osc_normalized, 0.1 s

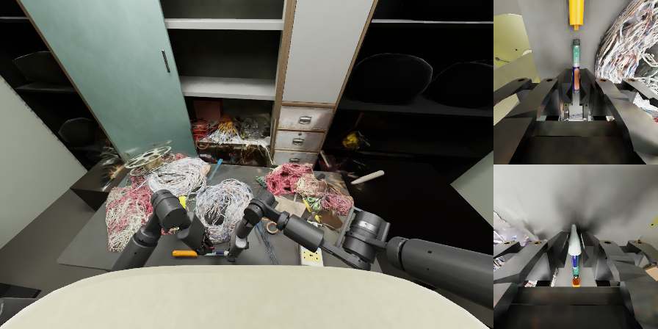R 387 71 20, 1 27 -96, -100 2 -1, 17. L 387 153 81, -1 -24 -97, 100 -1 -1, 9. Base. Camera 115 -1 800, 73 0 -68, 0 -100 0

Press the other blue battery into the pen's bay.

[0.000, 0.000, 0.000, 0.000, 0.000, 0.000, 1.00, 0.000, 0.000, 0.000, 0.000, 0.000, 0.000, 0.87, 0.000, 0.000, 0.000]
